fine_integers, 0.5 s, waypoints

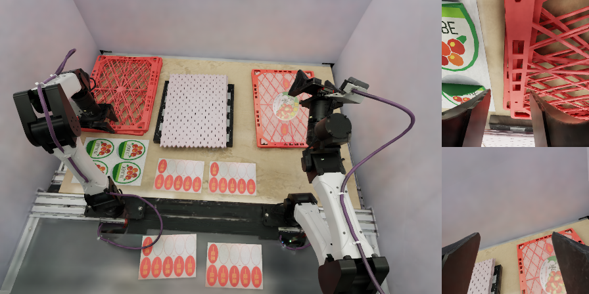R 307 -298 367, 96 -12 27, -2 -94 -34, 89. L 314 387 47, -3 -1 -100, 100 5 -3, 49. Camera -180 -47 867, 46 0 -89, 5 -100 2
30726,-29787,36658,-17391,4266,-23484,8855,31437,38726,4723,-21622,-22625,442,4876

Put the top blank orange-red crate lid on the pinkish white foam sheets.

30724,-29786,36666,-17388,4265,-23486,8856,32118,38996,3108,-21714,-22721,56,4806
